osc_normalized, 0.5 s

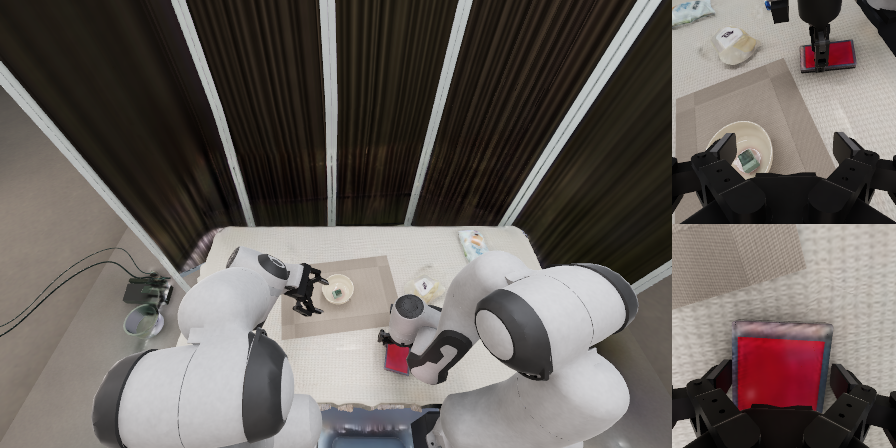R 256 -115 16, 0 -6 -100, -21 -98 5, 85. L 363 136 180, 0 -68 -73, -97 19 -18, 85. Camera -63 73 1067, 64 2 -77, -1 -100 -3

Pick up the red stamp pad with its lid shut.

[0.000, -0.008, -0.001, 0.020, -0.013, -0.006, -0.99, 0.000, 0.000, 0.000, 0.000, 0.000, 0.000, -1.00]
